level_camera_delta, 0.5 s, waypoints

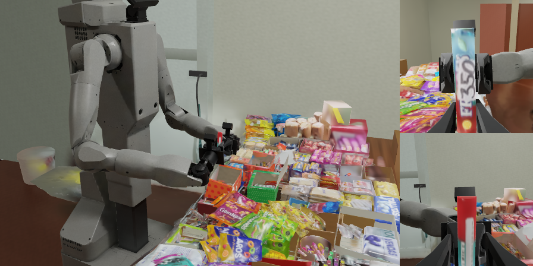R 76 622 1575, 35 -26 90, 93 2 -36, 35. L 85 655 1604, -34 -25 -91, -94 0 35, 20. Base. Camera 933, 0 34 94, 100 0 0

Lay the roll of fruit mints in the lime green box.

R504501516500498501486 L500500500500500500496 B500500500
